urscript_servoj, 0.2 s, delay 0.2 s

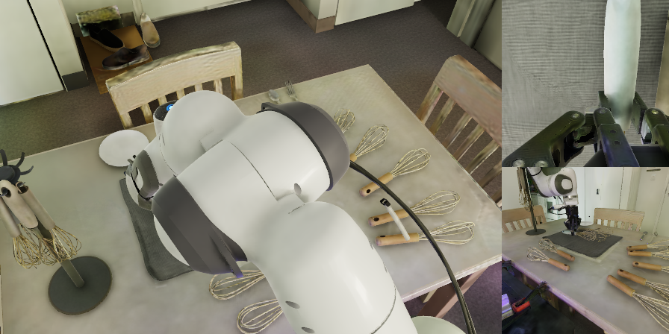R joints 29 36 -19 -113 12 146 92, 596 85 35, -2 -8 -100, 100 -1 -2, 24. Camera -28 204 958, 59 -24 -77, -37 -93 0
servoj([0.5024, 0.6367, -0.3402, -1.9747, 0.2128, 2.5423, 1.6031])
rq_move(186)

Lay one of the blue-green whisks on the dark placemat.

servoj([0.4989, 0.6635, -0.3328, -1.9792, 0.2191, 2.5939, 1.5950])
rq_move(254)
